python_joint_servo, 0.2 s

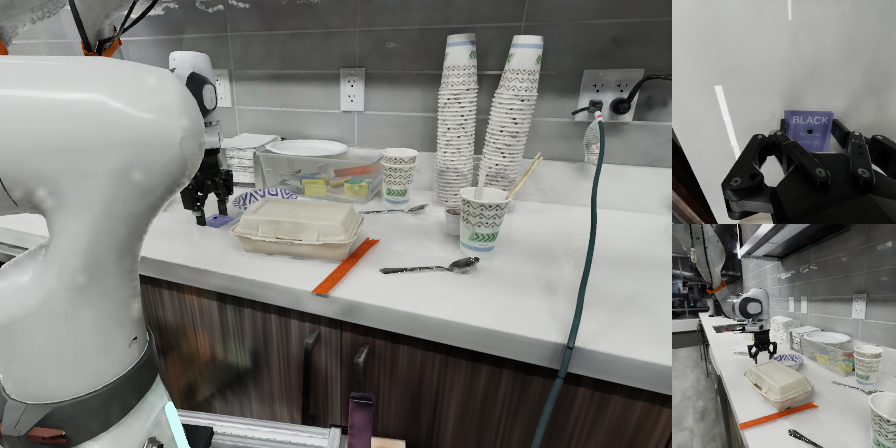R joints 30 20 -17 -127 8 146 116, 536 123 7, -1 -1 -100, 95 -32 -1, 67. Camera -250 -262 332, 92 12 -38, 12 -99 0
arm.servo_j([0.530, 0.347, -0.298, -2.216, 0.148, 2.549, 2.016])
arm.gripper.move(0.067)

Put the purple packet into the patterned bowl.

arm.servo_j([0.563, 0.304, -0.303, -2.244, 0.126, 2.535, 2.059])
arm.gripper.move(0.027)
